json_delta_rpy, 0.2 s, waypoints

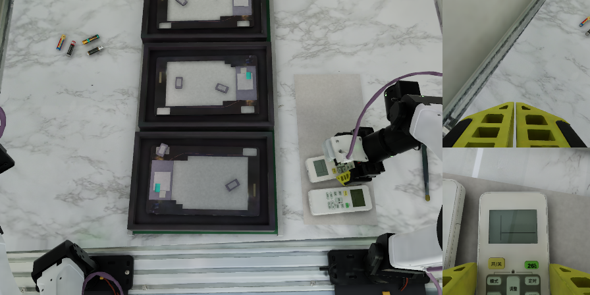R 216 -241 26, -9 53 -84, 99 16 0, 53. L 224 445 204, 65 40 -65, 52 -85 0, 0. Camera -1 -2 856, 30 2 -95, -2 -100 -3

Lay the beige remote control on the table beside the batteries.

{"right": {"position": {"x": -1.1, "y": 3.4, "z": 28.4}, "rotation": {"roll": 0.0, "pitch": 0.2, "yaw": 0.0}, "grip": 0.46}, "left": {"position": {"x": -0.1, "y": -0.1, "z": 0.0}}}
